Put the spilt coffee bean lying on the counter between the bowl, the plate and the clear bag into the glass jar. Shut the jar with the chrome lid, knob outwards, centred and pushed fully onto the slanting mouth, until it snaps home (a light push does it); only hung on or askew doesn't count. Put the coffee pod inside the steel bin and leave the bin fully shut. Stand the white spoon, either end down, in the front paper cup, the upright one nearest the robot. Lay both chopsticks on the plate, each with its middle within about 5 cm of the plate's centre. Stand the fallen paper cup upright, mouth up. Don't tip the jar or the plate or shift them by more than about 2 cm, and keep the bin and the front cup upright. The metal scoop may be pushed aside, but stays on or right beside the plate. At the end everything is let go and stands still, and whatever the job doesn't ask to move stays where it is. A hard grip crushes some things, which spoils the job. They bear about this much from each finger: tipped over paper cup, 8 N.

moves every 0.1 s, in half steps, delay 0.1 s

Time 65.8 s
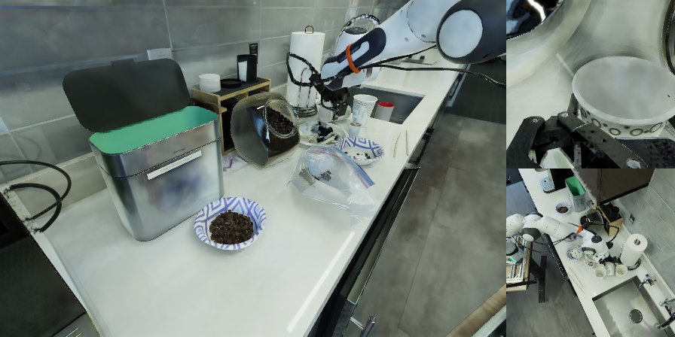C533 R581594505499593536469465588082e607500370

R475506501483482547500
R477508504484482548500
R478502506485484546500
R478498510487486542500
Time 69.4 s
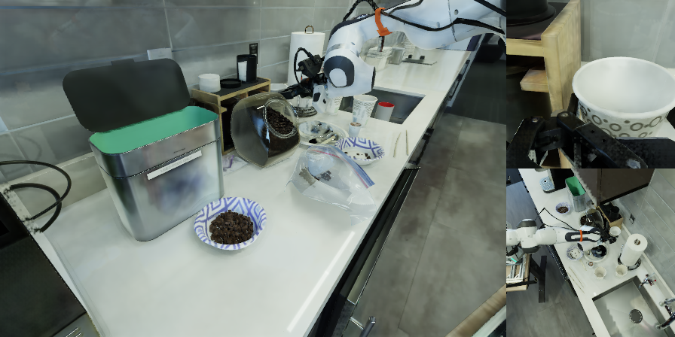C533 R519567490419529551554499584083e625500374

R531540533496512498500
R522526527499510498500
R513512518
R505498509
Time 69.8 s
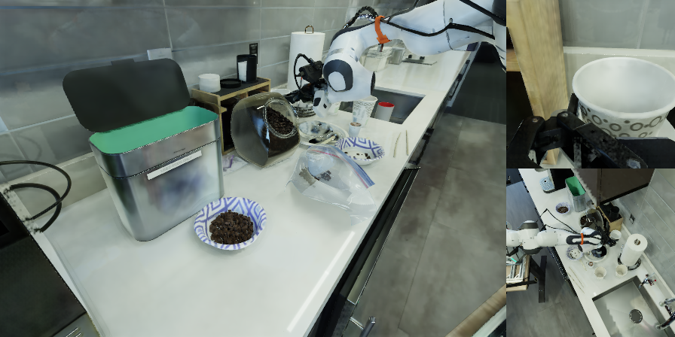C533 R523574494423531556559501581083e624504376

R499492503
R499490498
R500494496
R501498495
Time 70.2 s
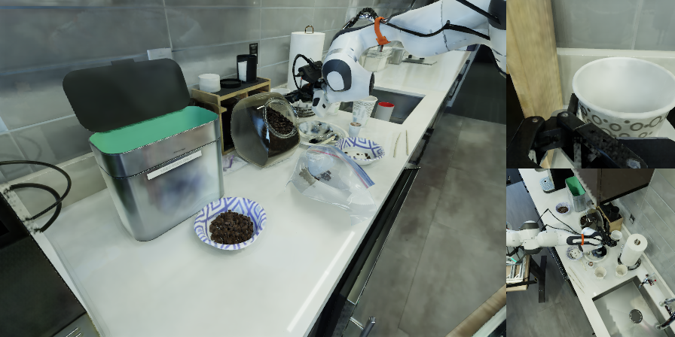C533 R523573495424531557560500580083e623505376

R504498495
R504498495
R503496494
R501496495
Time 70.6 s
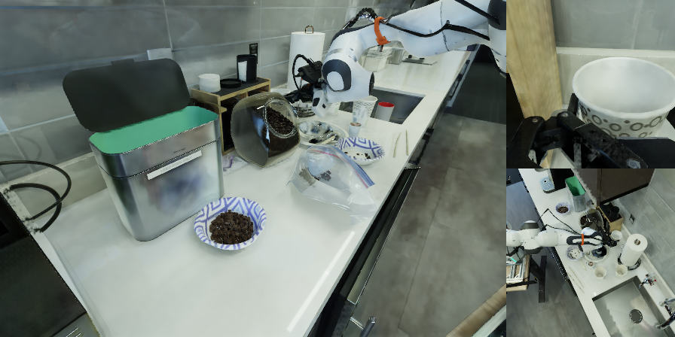C533 R523573495424531557560500580083e623505376

R500496493
R500498493
R500500493
R500502493
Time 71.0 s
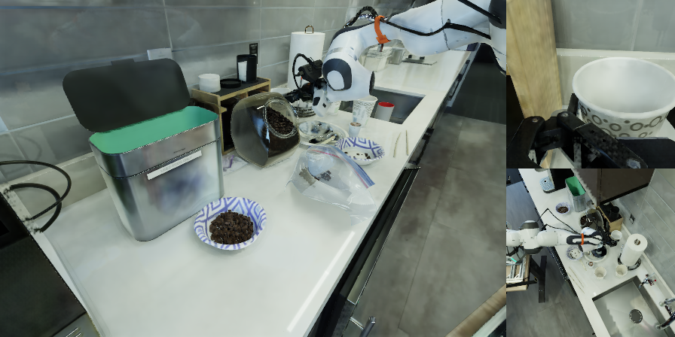C533 R523573495424531557560499580083e623504376

R500502496
hold
hold
hold
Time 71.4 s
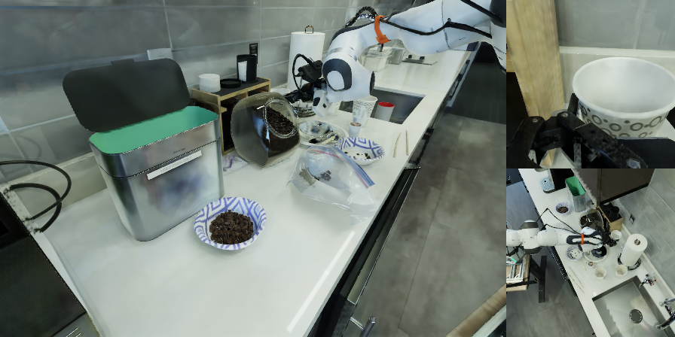C533 R523573494424532557560500580083e623504376

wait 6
R497504502499498503500
R494510506499498505500
R492524509499498505500
R489538513500498507500
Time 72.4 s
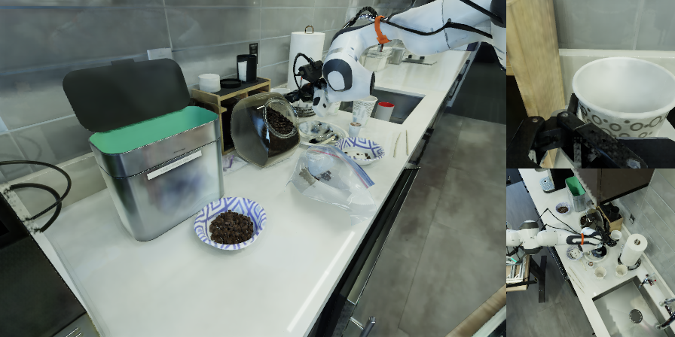C533 R523573495423530556560502580083e624504376

R489544513
R489546513
R492544514
R495538515
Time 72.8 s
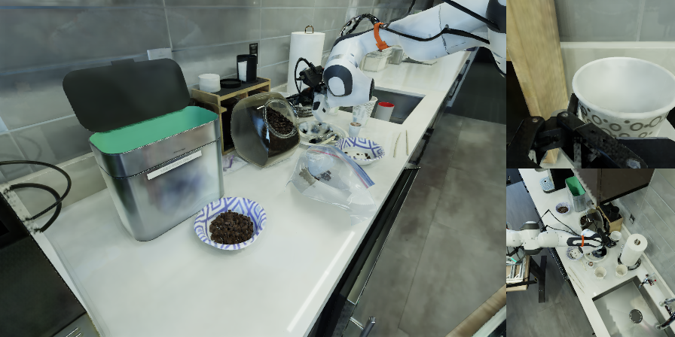C533 R523577494422529555559505581083e624506376

R496532516
R495526519
R495522519506502499500
R495518519506502499500
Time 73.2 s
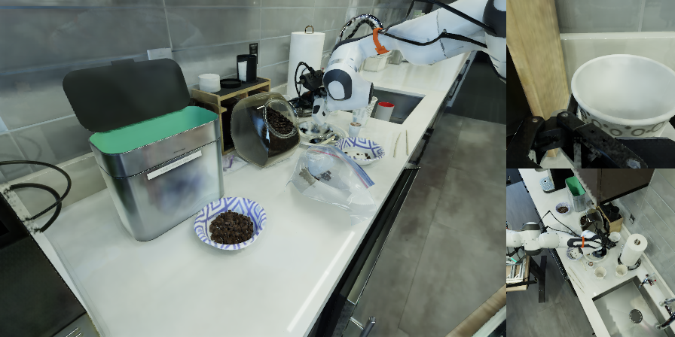C533 R523580494422529555559506581083e624507377

R492516518506502499506
R492514518506502499506
R492514518506502499500
R494512517
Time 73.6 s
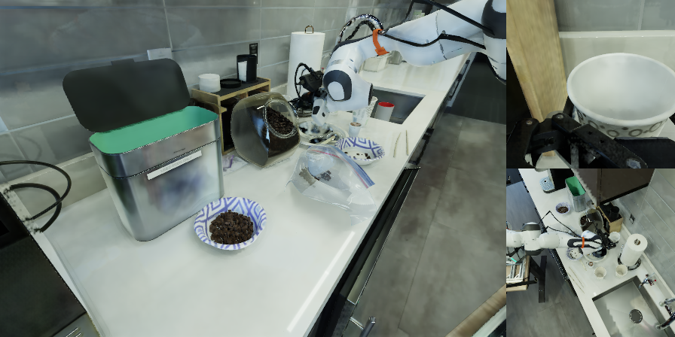C533 R523581494422529555559506581088e624508377

R497508515
R500502512
R500496507
R501492502
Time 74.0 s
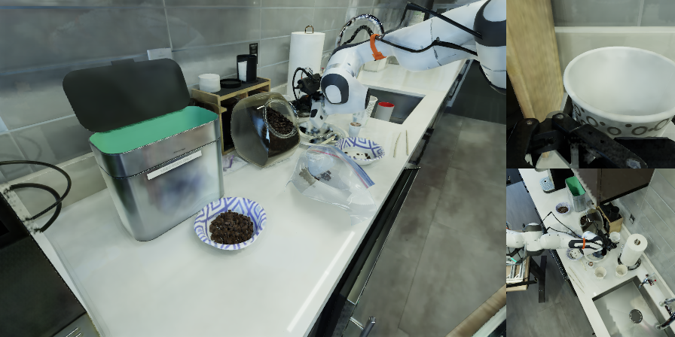C533 R522583496422528556559504581088e622511378

R500494500
R501496497
R502500496
R502502496
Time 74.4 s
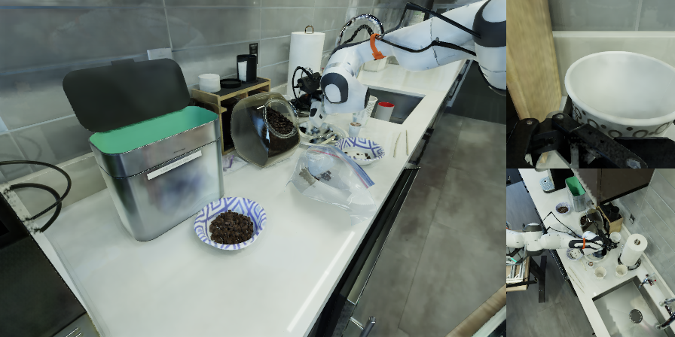C533 R522582497422528556559503580088e622512378

R502502496
R502500496
R501500495
R501500495
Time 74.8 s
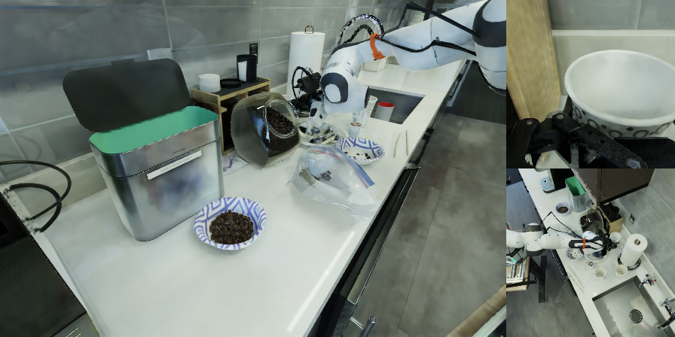C533 R522582496422528556560503580088e622512378

R500498496
R500498496
R500500496
R501500495
R502500496
hold
R503496498
R503496498
R502496496
R503496494
R503496489
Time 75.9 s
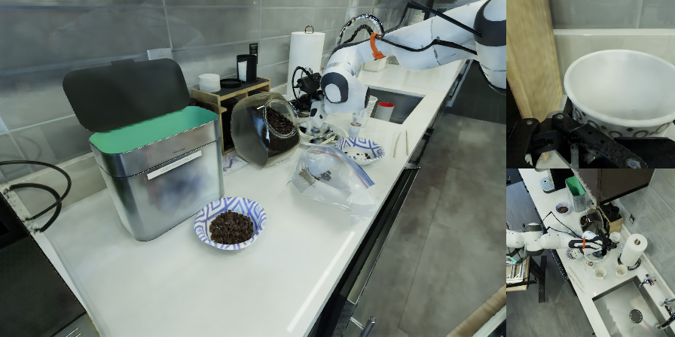C533 R522582496422528556560504580088e622511378

R504494484
R515490478
R524488473
R532486472
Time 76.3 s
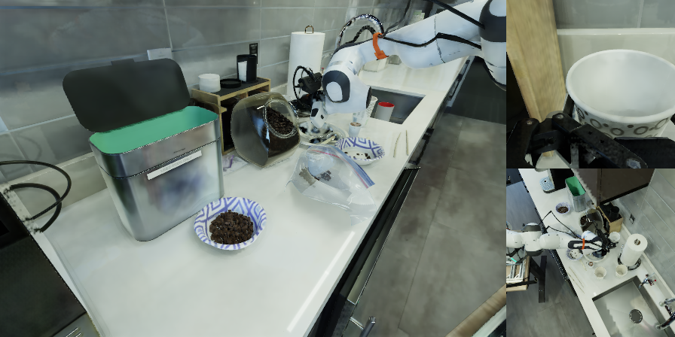C533 R523582494423529556560505580088e624509377

R536482470
R535480468
R532478468
R538464462
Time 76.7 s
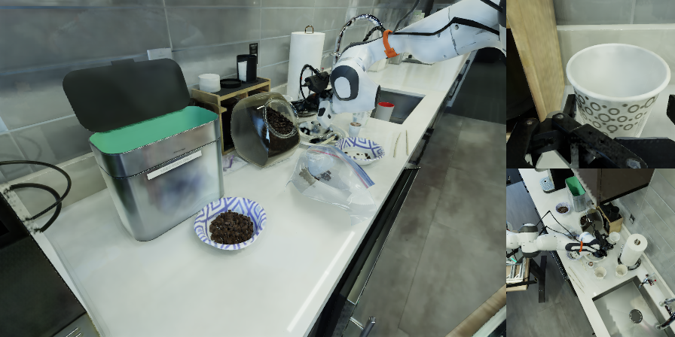C533 R529581491423530557561504579088e630504376

R546450455503496501500
R557436451506480487500
R565424449510466473500
R561424454515450462500
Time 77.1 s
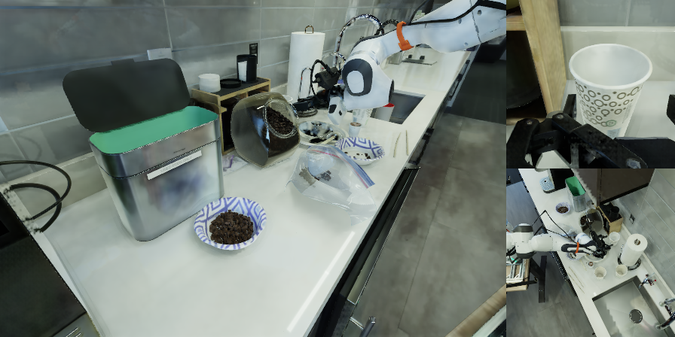C533 R536576486423532555558501581088e636496373

R546438455509454463500
R544444452507446452500
R528466456503456461500
R541464456505446449500
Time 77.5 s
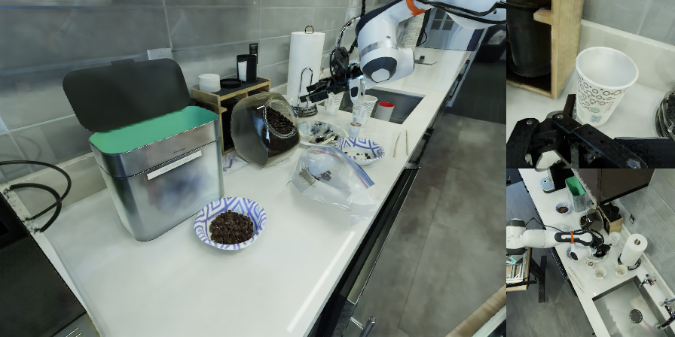C533 R545566483419544539536484592088e638484366

R550458455509436439500
R569460456511424427500
R579460461514422420500
R598474467516420419500
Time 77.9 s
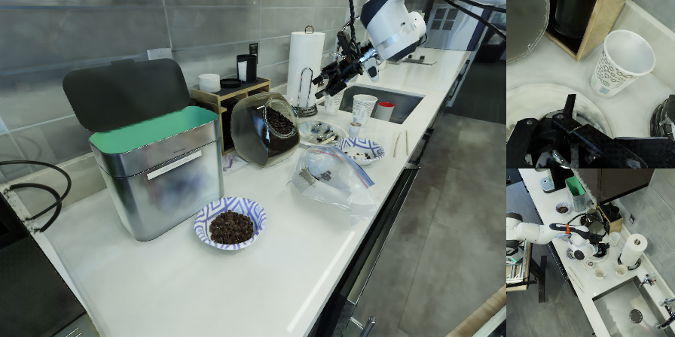C533 R553561477424562520504473596088e635476360

R613494468516420419500
R629520472515418418500
R640540475516416419500
R640554479518414418500
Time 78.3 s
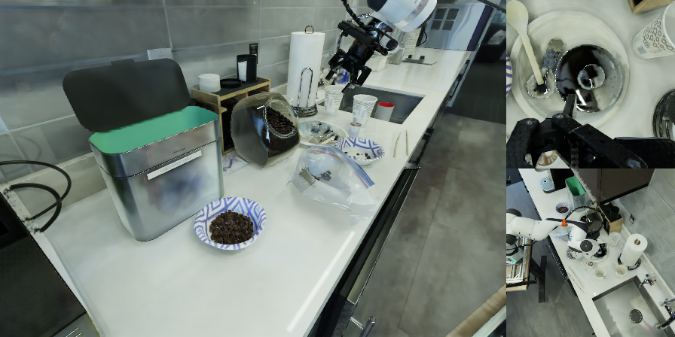C533 R572558471456590501449474582088e632472357

R639558480518412418500
R607570485512430436500
R578578483505450453500
R548570487502470471500
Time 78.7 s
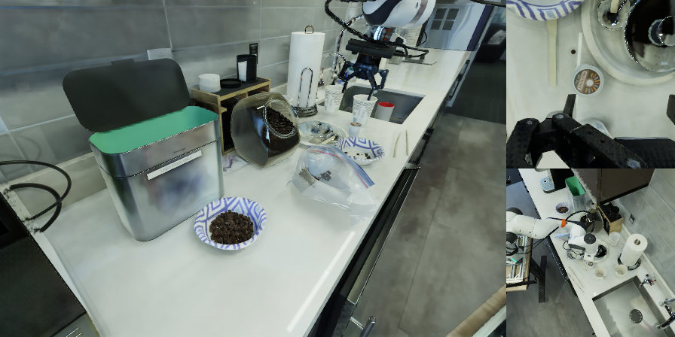C533 R591567468490600499417493556088e630472356

R528560496502480483500
R513538502503486489500
R504522507502490492500
R501514509502492492500
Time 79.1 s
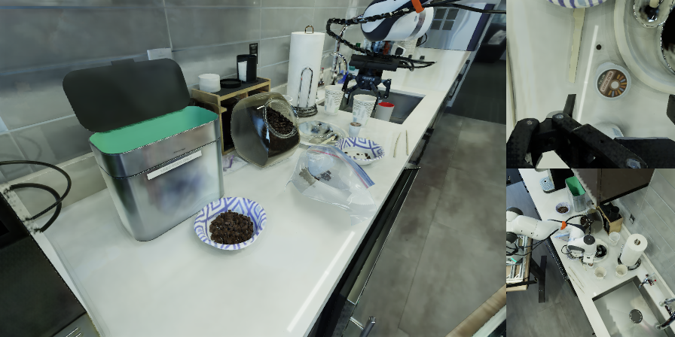C533 R596575466497600498413498549088e629472356

R501510509502492492500
R501510509502492492500
R501510509503492494500
R498510508501494495500
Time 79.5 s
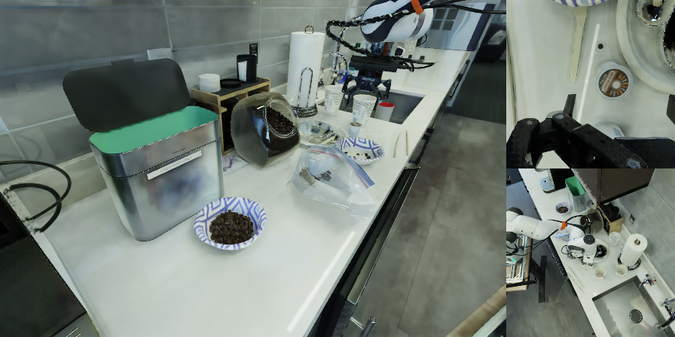C533 R596575466498600499412499548088e629472356

R498508508
R500506507
R500504507
R501500509
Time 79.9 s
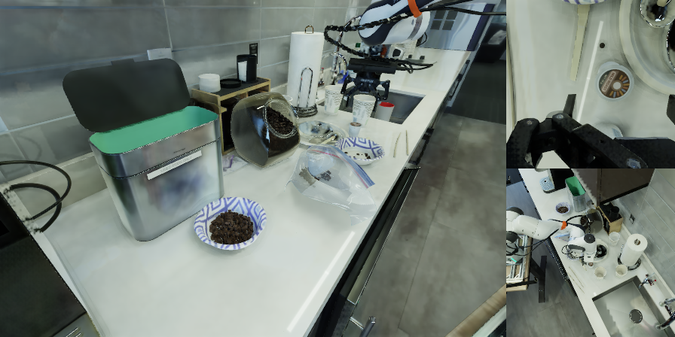C533 R596576466501600499411501546088e628473357

R500498507
R499498505
hold
hold
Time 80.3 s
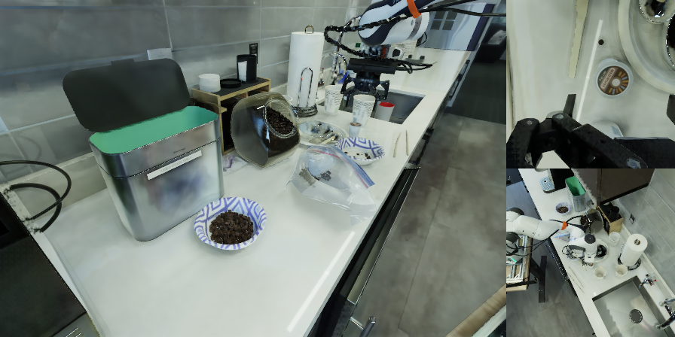C533 R596576467501600500411500546088e628473357

hold
hold
R500498496
R500498496
R500498496
R500498496
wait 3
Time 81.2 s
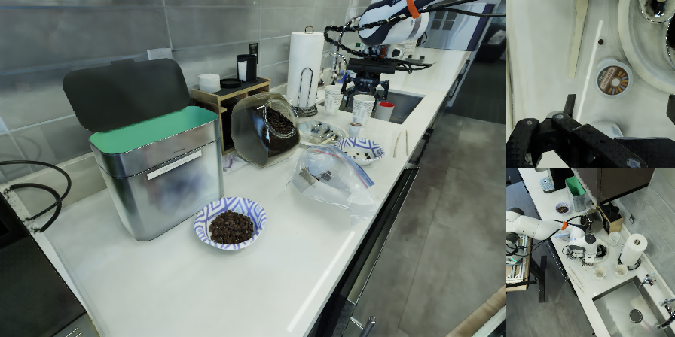C533 R596577467501600500411501546088e628474358

hold
R499510498
R499524498
R499554498
R501584497
R501590502
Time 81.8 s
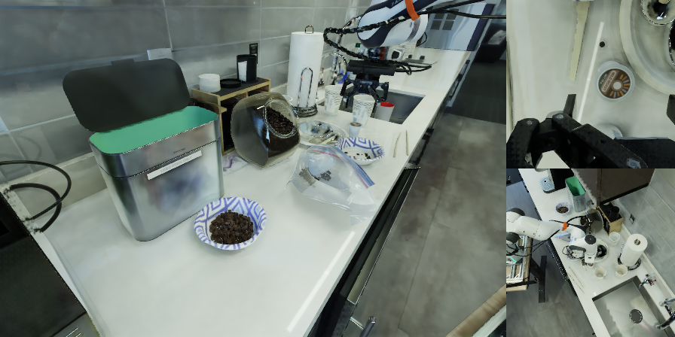C533 R596579467501600498411501546088e628475358

R502586503
R505564504
R505542504
R505522504
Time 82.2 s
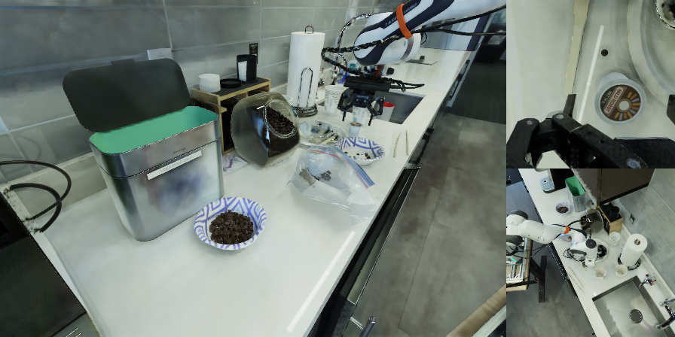C533 R595591466500600497411501546088e628478362

R505510504506500499500
R505506504506500499460
R505506504506500499460
R505506501506500499460
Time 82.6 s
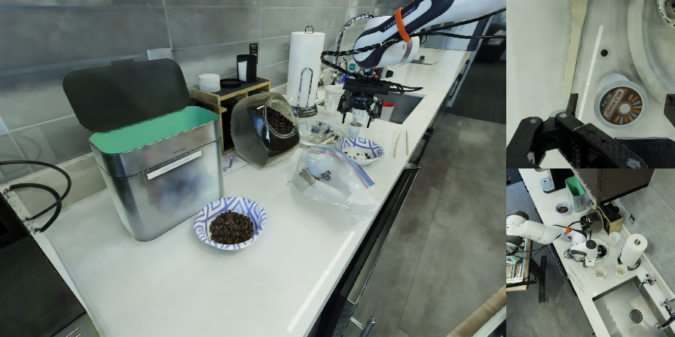C533 R595592467500600497411501546079e628479362

R505506501506500499460
R506506499503500498460
R505502497502500499460
R504502495502500499460
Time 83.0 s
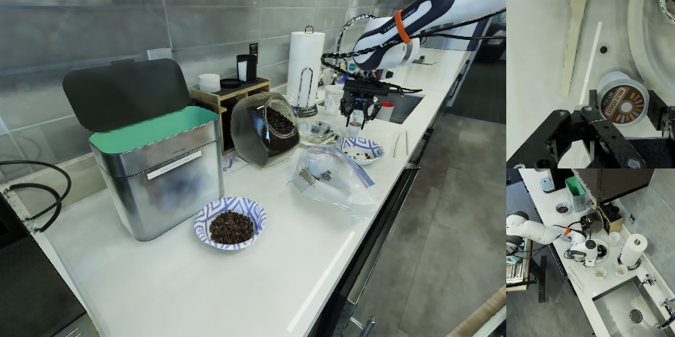C533 R595593468500600499411500546050e628479362

R504500495500500500460
R504500495499500498460
R504502495
R502502496
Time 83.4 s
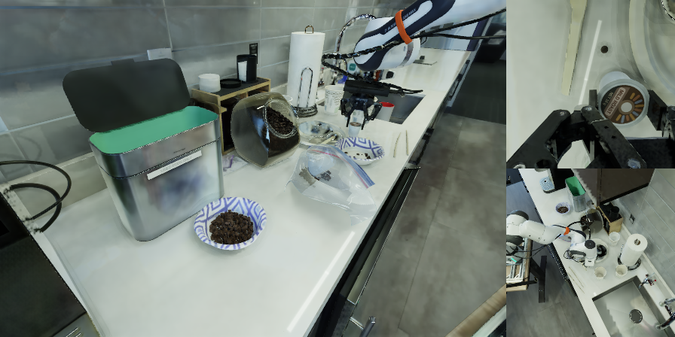C533 R596593467500600500411500546050e628479362

R501502495
R501500495
R501500495
R500500496
R501500497
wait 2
R495482491500498500490
R489464488503494501490
R471418473508484502490
R452374461516474504490
R426348436522466506490
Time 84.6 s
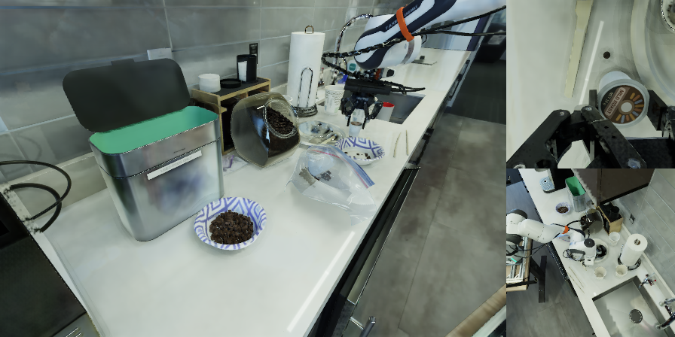C533 R594590465501600500410500543050e628475359

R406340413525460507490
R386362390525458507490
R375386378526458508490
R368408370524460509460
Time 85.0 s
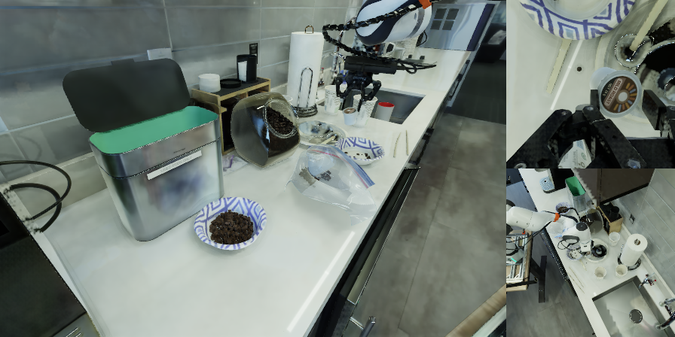C533 R580569454499599510403497525043e626463344

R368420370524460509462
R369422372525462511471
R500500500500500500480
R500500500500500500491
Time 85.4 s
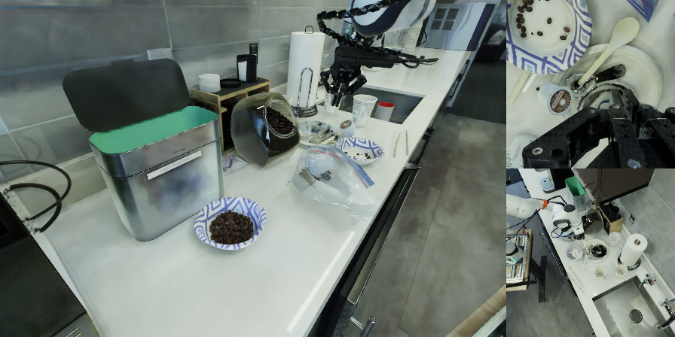C533 R561559435495598519400494507005e624455328

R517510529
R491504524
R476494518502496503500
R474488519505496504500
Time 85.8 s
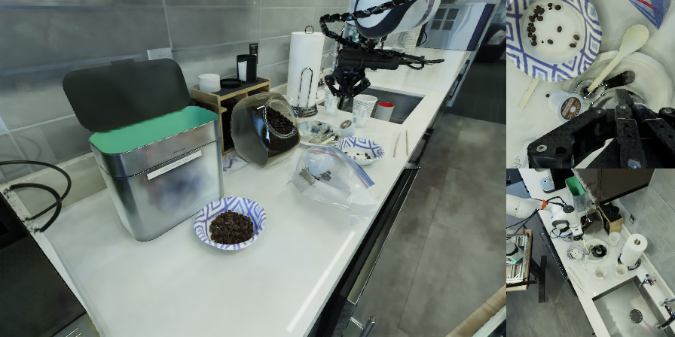C533 R565561434497599517401496509000e624454327

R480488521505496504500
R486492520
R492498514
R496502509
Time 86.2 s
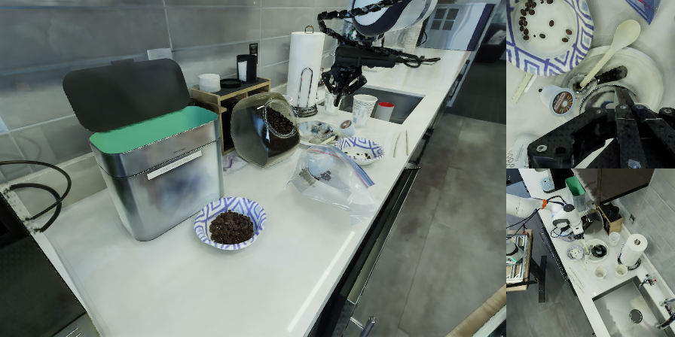C533 R563560436496598519400494508000e623455327

R499502503
hold
hold
hold
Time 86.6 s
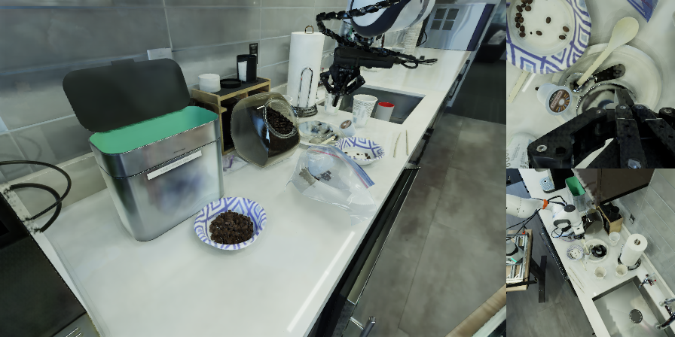C533 R562560437495598519400494507000e623455328

hold
R506502503499488498540
R511504507498476497540
R519512517497446495540
R525520527493422492540
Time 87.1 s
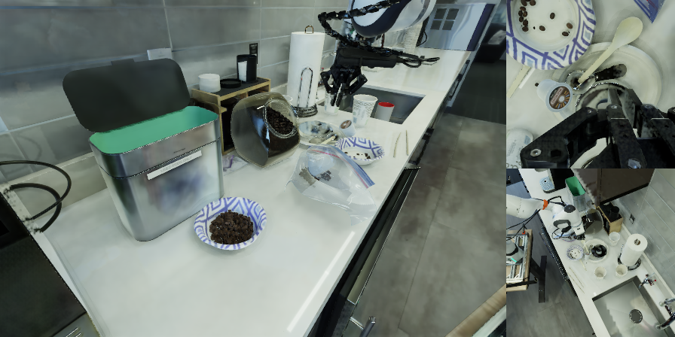C533 R563560438495598519400495499018e623455329

R527528535491402492540
R529534539488390491540
R527536540485382490540
R526534541485378490536
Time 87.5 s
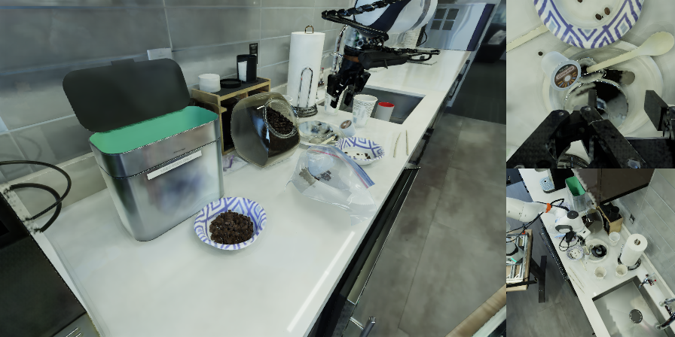C533 R569564443494599514413502451057e625457334

R521534541485376490526
R519532542485376490517
R519530542488380491507
R522530543490384490500
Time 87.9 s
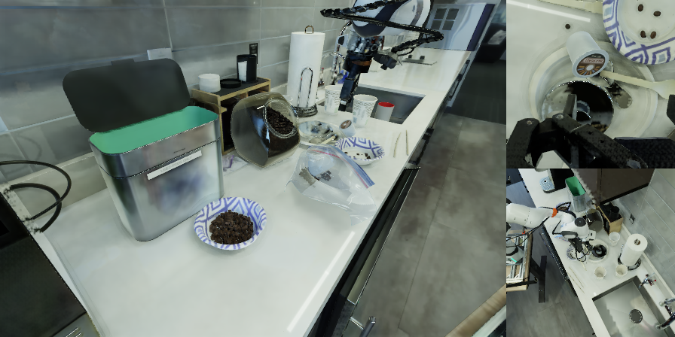C533 R575569449495600504460502409088e626462343

R518524536491408492500
R513518527493430492500
R504510516494458494500
R500504507495478496500
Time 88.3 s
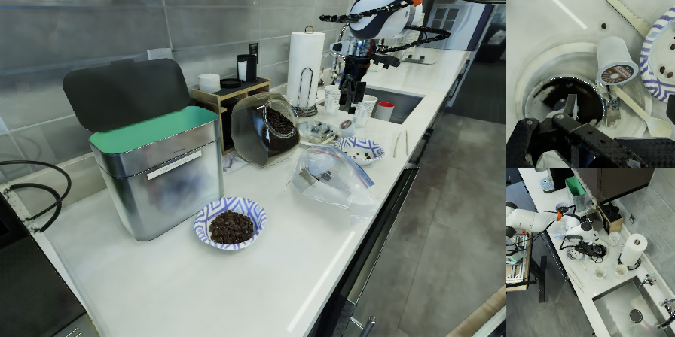C533 R579572453497600500502500400088e627467350

R496500500496490498500
R496498498496496498500
R498498497
hold
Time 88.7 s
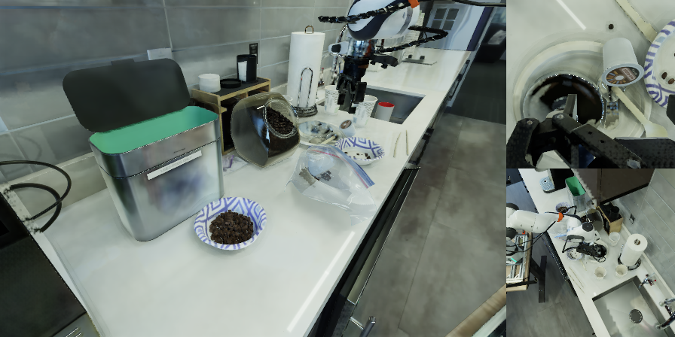C533 R579573455498600499511499401088e627469352

hold
hold
hold
hold
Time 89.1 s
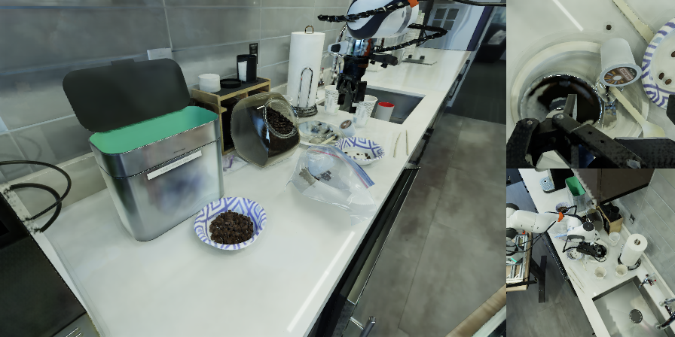C533 R579572454499600498511498401088e627469352

hold
hold
hold
hold
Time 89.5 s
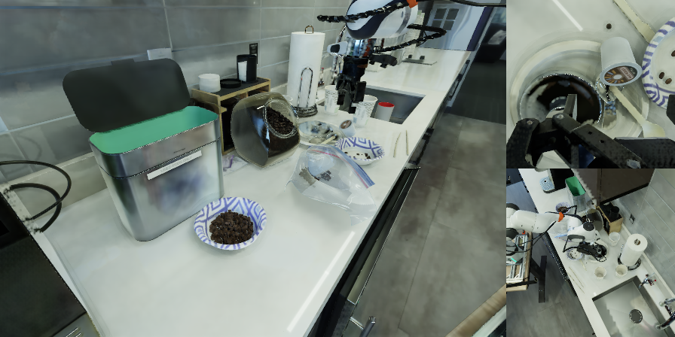C533 R578573454499600497512497401088e627469353

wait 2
R504508500
R506516499502498499500
R511534496
R517552493502496499500
R517564493503494501500
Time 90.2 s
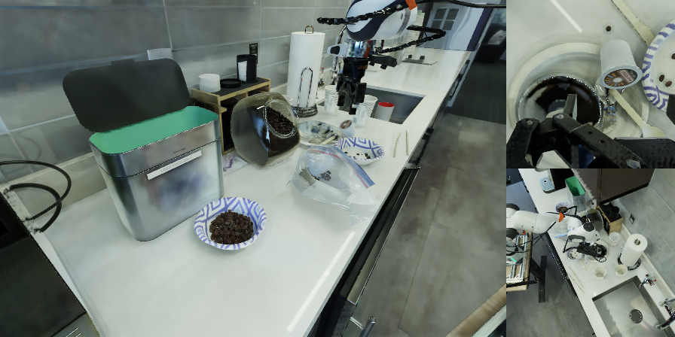C533 R579574454500600497512497401088e627470353

R515570494503494501500
R509566495504496502500
R504558495
R501544497
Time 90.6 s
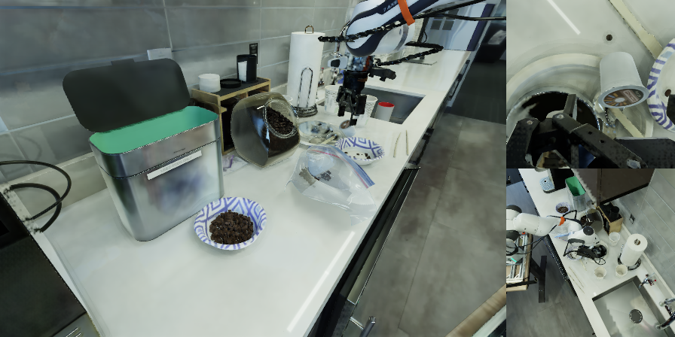C533 R581584453501600496513496401088e627472355

R501532497
R500518500
R500508500
R500504500
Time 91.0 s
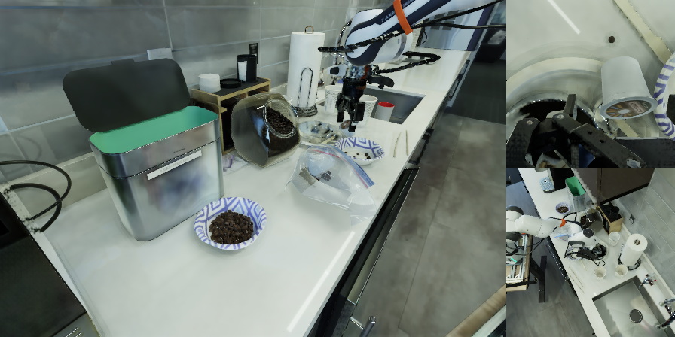C533 R581588453500600496514496401088e627473357

hold
hold
hold
R502502496
R501502495
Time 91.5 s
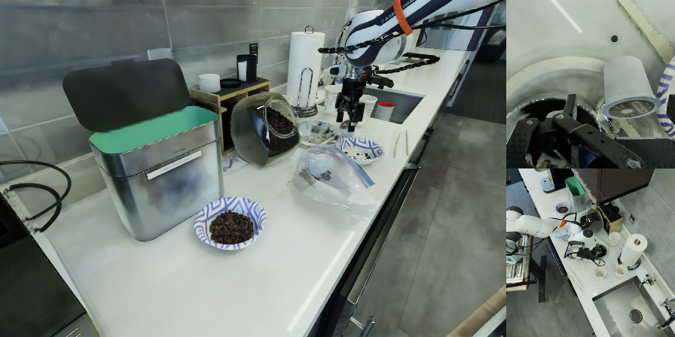C533 R581589454500600497514498401088e627473357

R503498494
R504494495
R502492496
R502492496
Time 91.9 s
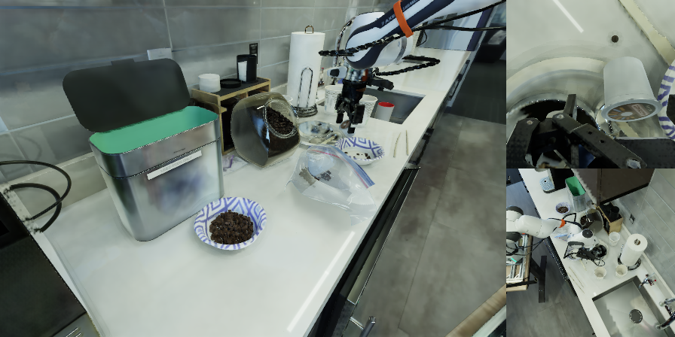C533 R581590454499600498514498401088e627473357

R501494497
hold
hold
hold
